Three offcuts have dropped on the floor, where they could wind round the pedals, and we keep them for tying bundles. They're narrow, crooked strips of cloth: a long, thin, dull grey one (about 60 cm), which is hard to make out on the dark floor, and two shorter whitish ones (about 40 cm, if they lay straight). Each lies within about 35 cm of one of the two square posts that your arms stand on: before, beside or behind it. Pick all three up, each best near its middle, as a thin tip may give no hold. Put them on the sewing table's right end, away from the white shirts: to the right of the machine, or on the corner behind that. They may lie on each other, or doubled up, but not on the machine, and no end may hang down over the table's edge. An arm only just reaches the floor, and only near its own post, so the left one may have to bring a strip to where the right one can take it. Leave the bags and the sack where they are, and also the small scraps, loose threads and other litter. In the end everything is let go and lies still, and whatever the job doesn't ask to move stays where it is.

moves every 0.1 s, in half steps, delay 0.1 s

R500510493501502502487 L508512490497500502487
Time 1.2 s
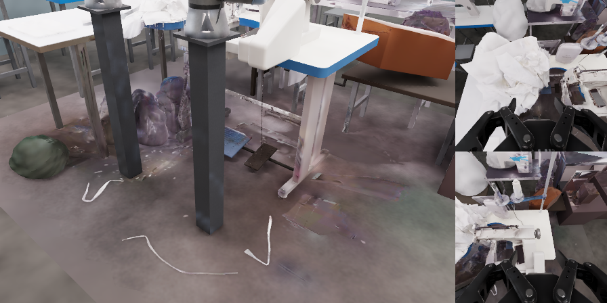C534 R557483611532588536575499434087 L418484728530589535575500434087

R502518487500502504487 L517522478492502503487
R503540470501504509487 L538548451485506507487
R504560457501506513490 L553572427478508509490
R504586439502510518500 L573598398475512513500
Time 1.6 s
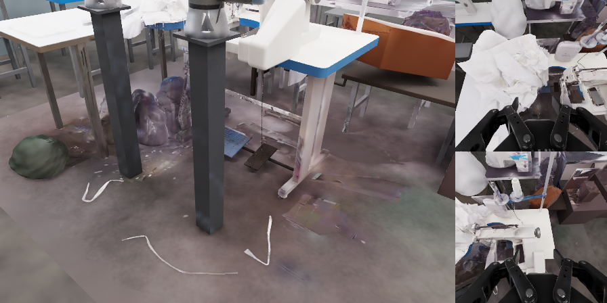C534 R557486609531588535575501433075 L420488724529590531575499433074

R505608424502512522500 L585616379475516516500
R507626413501514525500 L594626364477520516500
R507638406500514526500 L596632355482524516500
R507644401501516528500 L597636350486526516500
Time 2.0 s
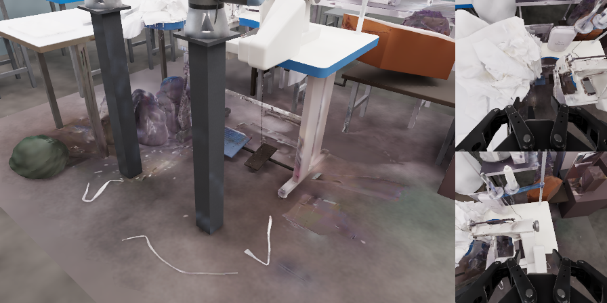C534 R558500600524591534571508430075 L431502710525595520570496429074

R506646400501516528500 L596638348491528512500
R505648398501516528500 L594638345496530509500
R503650399501516528500 L592638344500532507500
R502648397501516528500 L588638342504534502500
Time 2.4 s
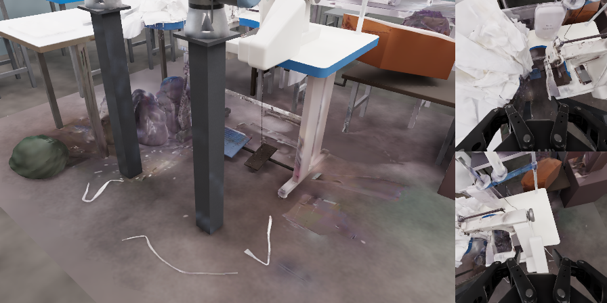C534 R559517588516593533565516425075 L443518692523597513561497421074

R499648397502516527500 L586638338506536501500
R497648396502518527500 L582636336508536497500
R494648395504518526500 L578636334508538495500
R491646395504518526500 L571632331511538491500
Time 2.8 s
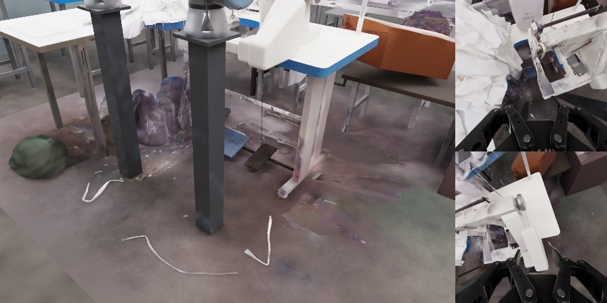C534 R559535575507594533557523421075 L454534673524596512549499413074

R487646395504518526500 L566630330513540490500
R481644394506518525500 L557624335513538487500
R477644394506520525500 L551618339513538487500
R472644395508520524500 L543612346514536484500
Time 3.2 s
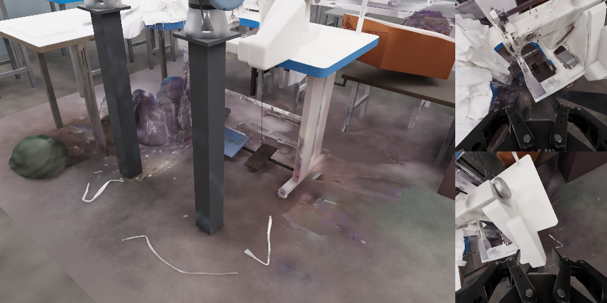C534 R558552563500594534548530418075 L462550653531594513534502406074

R468644395508520524500 L537606355514534484500
R464644397507520522500 L531600361514532484500
R458644399508520521500 L525596367514530484500
R453644402508522521500 L520592372514528484500
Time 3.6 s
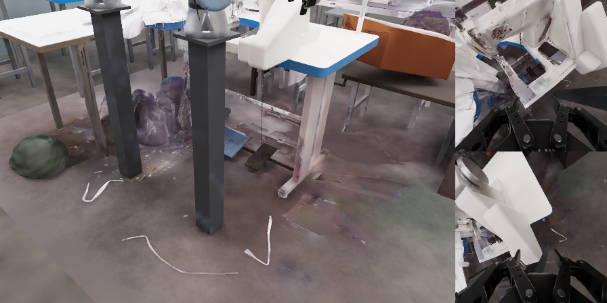C534 R554570550494593537538536415075 L467562636538591513520506402074

R450644404508522521500 L515590376513528483500
R445644407508522521500 L508592377513526483500
R440644410507522519500 L502592379513526483500
R434644414507520519500 L493594379513524483500
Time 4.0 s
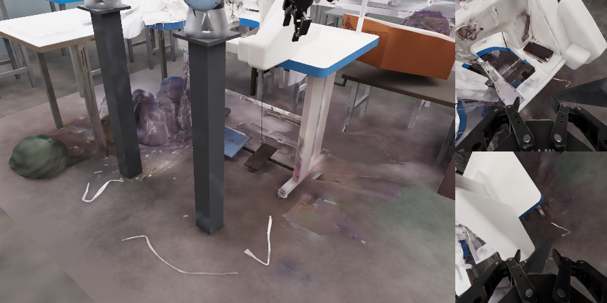C534 R549587539490591541527542413075 L469573621546588513510510401074

R432644417506520517500 L484596380514524482500
R427644421506520517500 L473602380513524483500
R423642425505520516500 L464608381512524481500
R418642429505520516500 L448616382512524481500
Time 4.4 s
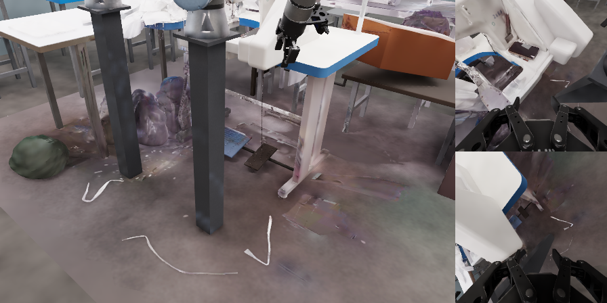C534 R541604529487589544516546413075 L467585606554583513500515401074

R416642432504520514500 L435622385512524481500
R412642437501520513500 L418628391510524482500
R409642441501520513500 L404634395510524482500
R406642443500518512500 L387642405509524485500
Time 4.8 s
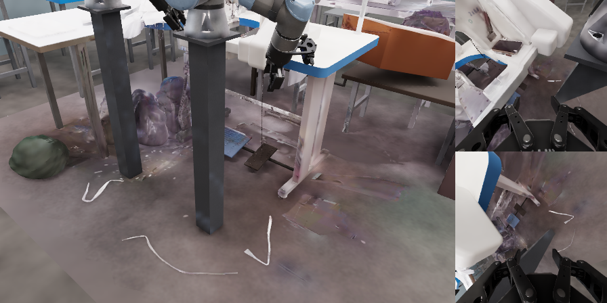C534 R531621521485587546506548412075 L460600592561578511492520402074

R403642447501518509500 L373648414509524485500
R399642452500518507500 L359652428508524486500
R397644456500518507500 L349654439509524488500
R395644459497520507500 L342654454507524489500
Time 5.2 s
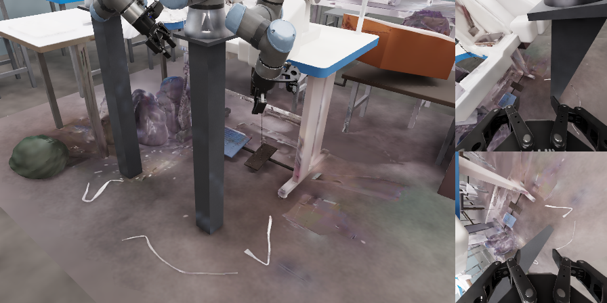C534 R520638514485587548498548412075 L444617582567574507483525404074

R394644462496520505500 L340654465508524490500
R395644467493520504500 L335654478507524493500
R394644469493520504500 L336654486507524493500
R393644472492520503500 L337656495507526496500
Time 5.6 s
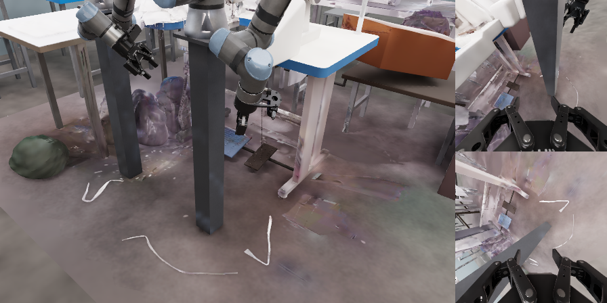C534 R507655509487587547489546412075 L425636577570571503475528407074

R393644472491520501500 L338658504508526497500
R393644475488522500500 L341662509507526500500
R393646475487522498500 L344664514507526500500
R394646477485524498500 L348670521507526503500
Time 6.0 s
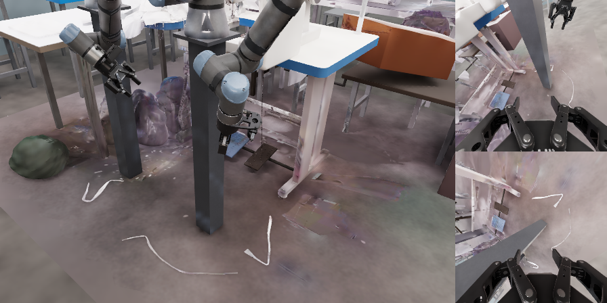C534 R495672506491589544481542411075 L406655577570571497465531412074

R395646478483524499500 L352672524506526506500
R395648478483524499500 L357676528506526510500
R396648480481524500500 L361678530507526512500
R397648482478524499500 L366682534508524516500
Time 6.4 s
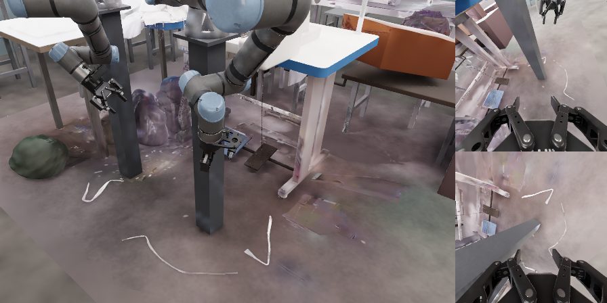C534 R483690503496592539473536411075 L388676579568573492455532417074

R397648482478526499500 L367684536508522521500
R396648484477526500500 L369686539509518525500
R396650484477526500500 L370686541508516528500
R397650486475526501500 L372686544510512531500
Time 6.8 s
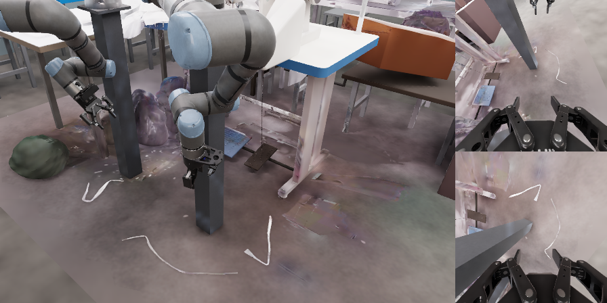C534 R471708500500595530463528411075 L372698583560579488445530422074

R397650486475526501500 L370686545511510536500
R397650489473526502500 L368684549513508539500
R397648489473526502500 L364682549513506544500
R420612493479520504500 L395636539509504534500
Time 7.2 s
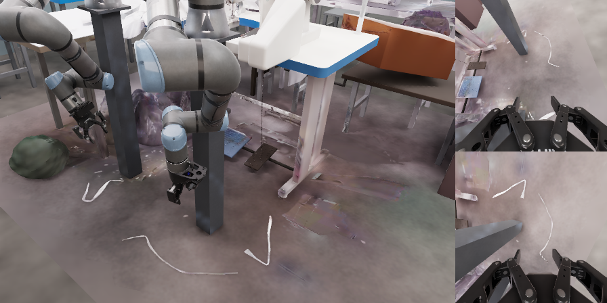C534 R458726498502598520454518413075 L356720588547588490438525426074

R446576496485512502500 L428592528508502524500
R469544500492508503500 L459552518504500514500
R484522501 L480526510503500508500
R492512503 L492512505
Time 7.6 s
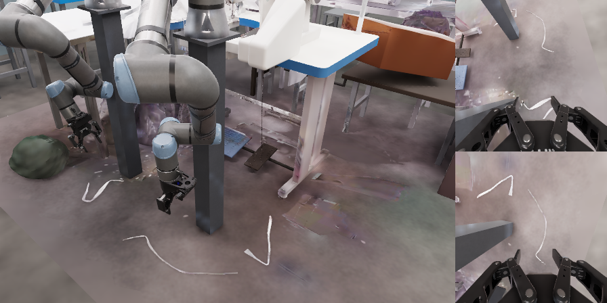C534 R452735497502599514449513415075 L348731591538592492435520427074

R497506502 L495506503
R497502502
hold
hold
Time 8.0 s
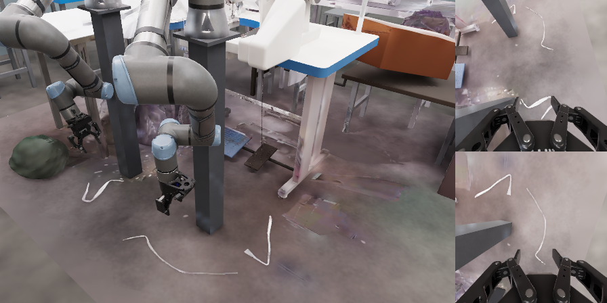C534 R451736497502599513448512415075 L347732592537593492435520427074

R477532498494504501500 L465538512503500512500
R456566494487510501500 L429578523507500526500
R441588492483514503500 L394606530509498541500
R431600491480516503500 L371622535510498550500
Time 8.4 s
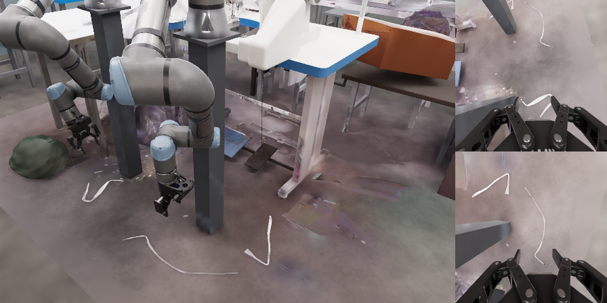C534 R448740497502599510446510416075 L342737593531595494433517427074

R435594493482514504500 L370614534511498552500
R440584495483512503500 L377600529510498550500
R453566496488510503500 L399576523508498542500
R465550496489508502500 L419556517507498534500
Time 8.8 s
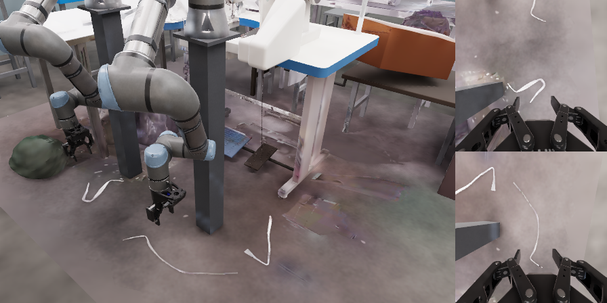C534 R441751496501600503441503419075 L327751597510600498432505427074

R477532498494506501500 L445536510504498521500
R487520498 L468520506501498513500
R493510500 L482510502501500506500
R497504499 L491504501
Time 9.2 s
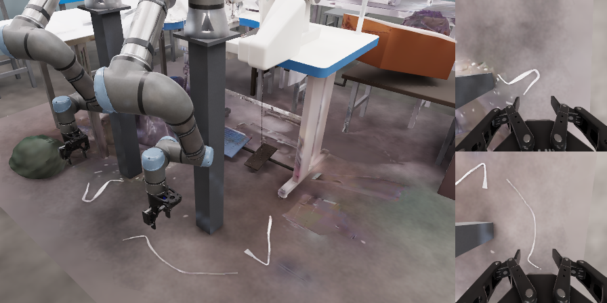C534 R438755496500600500439500421075 L321755599501600500432500427074

L496502500
hold
hold
hold
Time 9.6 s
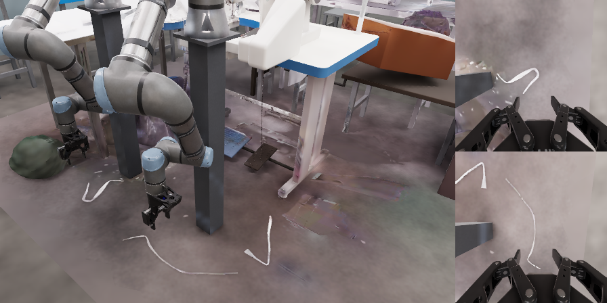C534 R438755496500600500439500421075 L320756599500600500432500427074

hold
R499514498 L503504498500504500500
R499526498 L506508499500508500500
R496560498 L513524499503518501500
R496590498500502500500 L518538503506526501500
R493624497 L526558505508538502500
R492648495500504500500 L530576507511546503500
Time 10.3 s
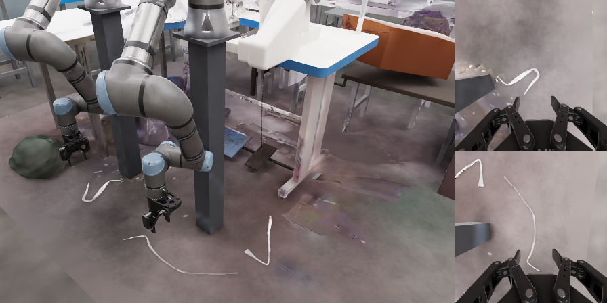C534 R437763496500600500439500421075 L321759598500600502426501433074

R492660495500506500500 L533588508515552505500
R491662496500508500500 L534596509516556507500
R492656498500508500500 L535598511516558507500
R493648497500506500500 L536596513516560507500
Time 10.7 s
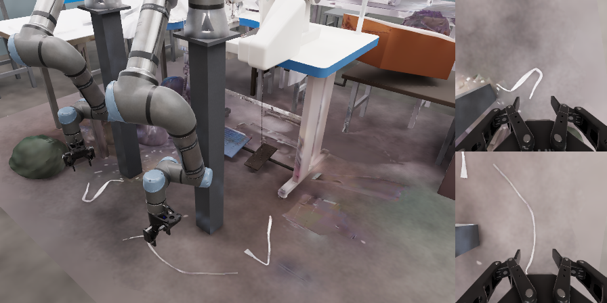C534 R436782495500600500437500422075 L325769599499600507413503451074

R494630499 L536590513514564508500
R497616499 L537582515514566508500
R498592501 L537578515514568508500
R498576501 L538574516514568508500
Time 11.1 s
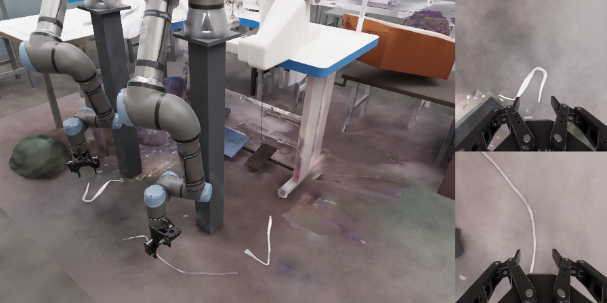C534 R436798495500600500436500423075 L330780601499599514403503476074

R499554503 L540582515516570507500
R499536503 L540592515516572507500
R499522503 L535600514513562506500
R501514502 L529604513510552505500
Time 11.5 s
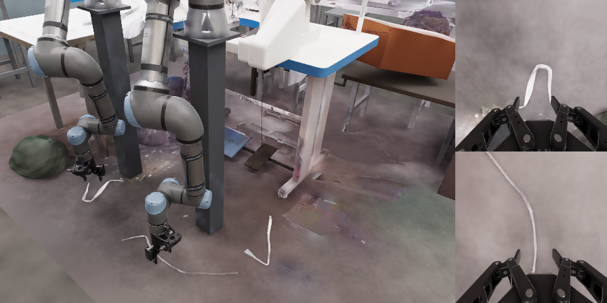C534 R436804495500600500436500423075 L334790602501598520400500505074

R500508500 L521592511507536503500
R500504500 L514580508504524502500
L509560506503514501500
L505542504503508501500
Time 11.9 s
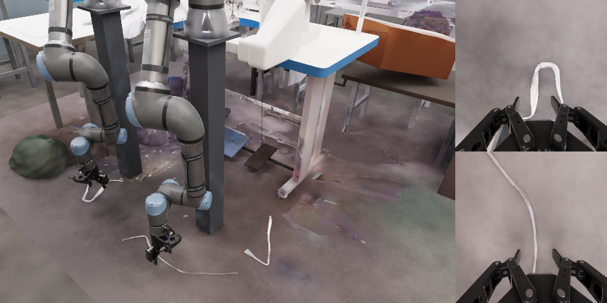C534 R436805495500600500436500423075 L336801603503597522402499519074

L502528503
L502518503
L501510502
L501506502
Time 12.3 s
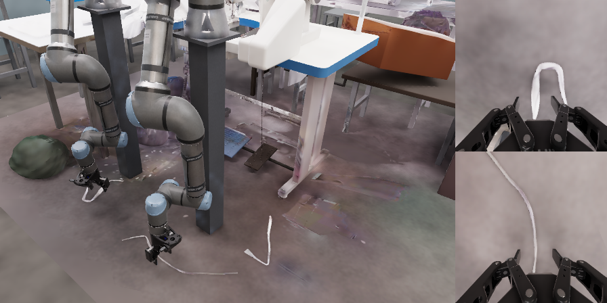C534 R436805495500600500436500423075 L337804603503597523402498521074

hold
hold
hold
hold
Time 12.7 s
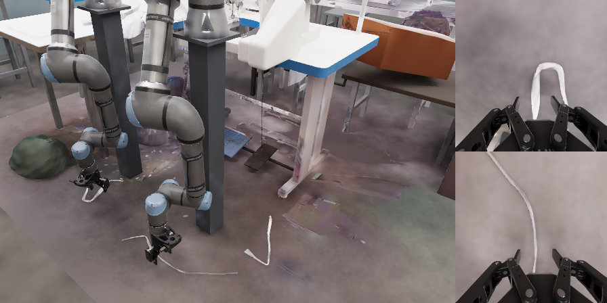C534 R436805495500600500436500423075 L337805603503597523402498521074

hold
R500502500 L500502500
R499506498 L500504500
R499506498 L500506500
R500508500 L500506500
R501506502500502500460 L500504500500500500460
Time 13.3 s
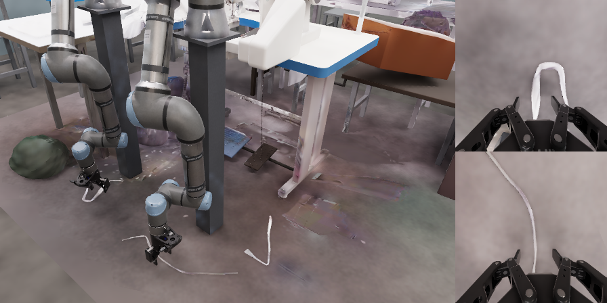C534 R436806495500600500436500423075 L337805604503597523402498521074

R501504502500502500460 L500502500500500500460
R501502502500502500460 L500500500500500500460
hold
R501500502500500500460 L500500500500500500460
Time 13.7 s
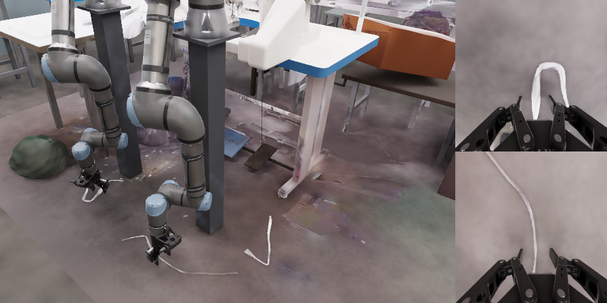C534 R436806495500600500435500424049 L337805604503597523402498521047

R501500502500500500460 L500500500500500500460
R500500500500500500465 L500500500500500500466
R500500500500500500466 L500500500500500500466
R500500500500500500473 L500500500500500500475
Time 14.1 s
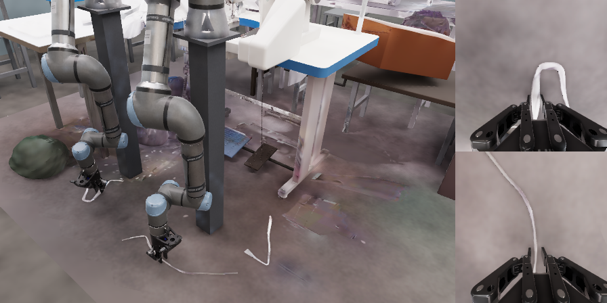C534 R436806495500600500435500424014 L337805604503597523402498521020

R500500500500500500486 L500500500500500500481
R500500500500500500490 L500500500500500500481
R500500500500500500490 L500500500500500500481
R500500500500500500490
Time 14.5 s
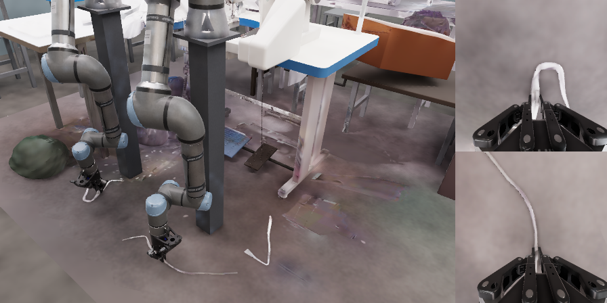C534 R436806495500600500435500424010 L337805604503597523402498521019

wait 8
R499496498 L500498500
R499492498 L500494500
R500480496 L500488500
R498468489 L501480497
R499448487500498500490 L501470494
R499432484 L501460494
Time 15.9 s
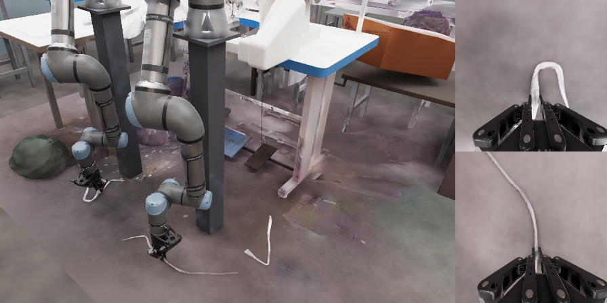C534 R436804495500600500435500424010 L337804604503597523402498521017

R501408483504498500490 L504448495497500499483
R504390483506496499490 L506436494497500499487
R509370485509494499490 L510420494498500501492
R515356486512494497490 L516408492
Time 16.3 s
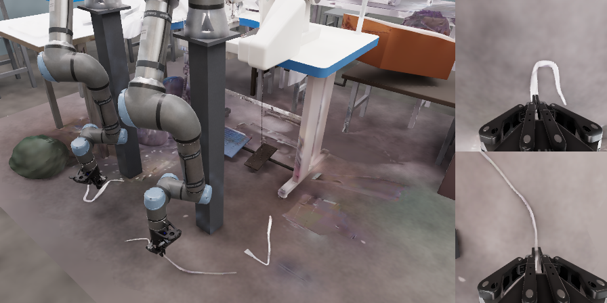C534 R436793494500600502436502423010 L337798604503597523402498521001

R524340490517492497490 L524396490
R532330492521490496490 L533386489
R547316497528484496490 L541388486
R558308502535480495490 L547390485
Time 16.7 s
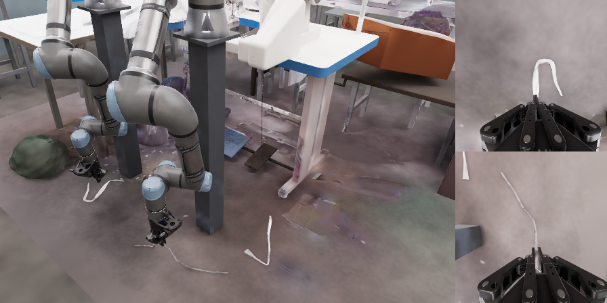C534 R439774493502599510439509421010 L340785603503597523402498521001

R574302506545476496490 L543410485
R586302513552472496490 L538428486
R598304517556468498490 L527452490
R605306522557464500490 L516472492
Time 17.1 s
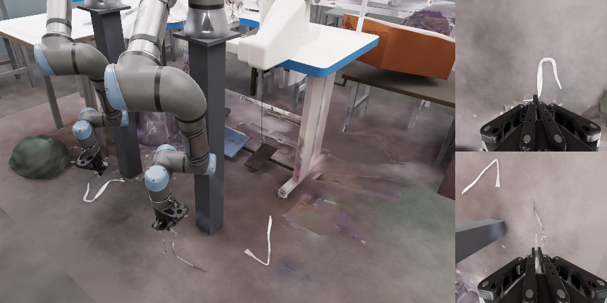C534 R448751494501596529448525419010 L345775602503597523402498521001

R609306524553464502490 L508484495
R612306525549464503490 L505492497
R610306526542466502490 L502496496
R610306526534468502490 L502498496
